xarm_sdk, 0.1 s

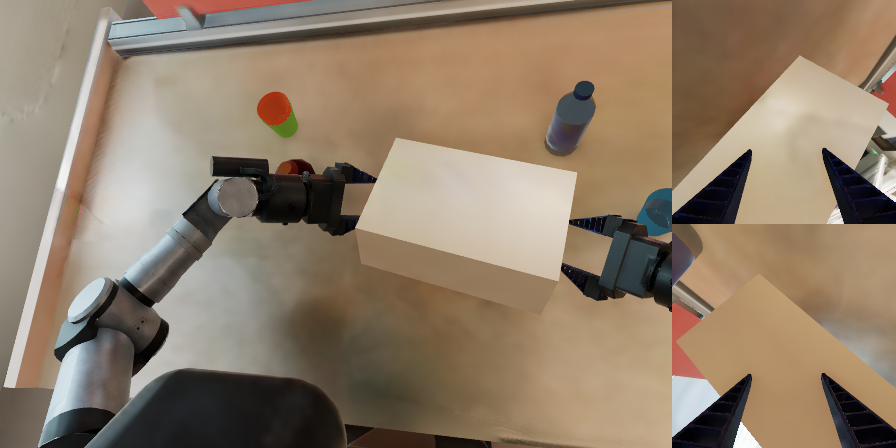R 392 -346 143, 47 67 -58, -86 22 -45, 71. L 477 -11 139, 22 -76 -61, 81 -21 55, 72. Camera 159 -167 993, 29 25 -92, 7 -97 -24
right.set_servo_cartesian([391.7, -345.7, 142.6, -142.0, 43.1, -76.5])
right.set_gripper_position(580)
left.set_servo_cartesian([477.1, -11.0, 139.5, 137.9, 34.4, 48.4])
left.set_gripper_position(588)

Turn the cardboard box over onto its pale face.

right.set_servo_cartesian([387.1, -329.0, 151.4, -142.4, 45.7, -74.8])
right.set_gripper_position(574)
left.set_servo_cartesian([463.4, -12.4, 151.2, 137.7, 37.5, 47.4])
left.set_gripper_position(582)
